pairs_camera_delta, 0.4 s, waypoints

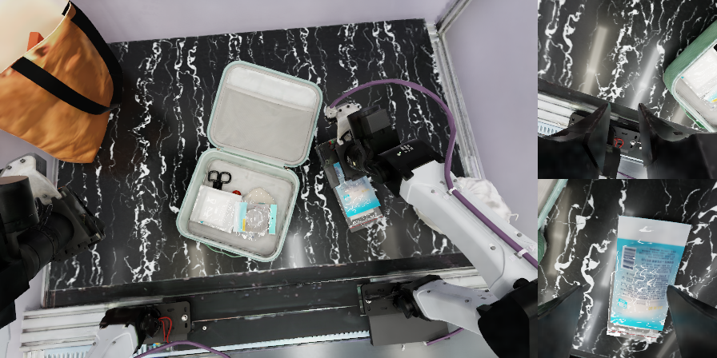R 180 -30 704, -20 -14 97, 90 -43 12, 86. L -317 84 514, -21 -23 95, 90 -43 9, 30. Camera 768, 0 -23 -97

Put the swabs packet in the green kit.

R: position x=+24 y=+4 z=+18 rotation rx=+0.0 ry=+1.8 rz=+3.4 grip=+1 | L: position x=+0 y=+0 z=+0 grip=+1
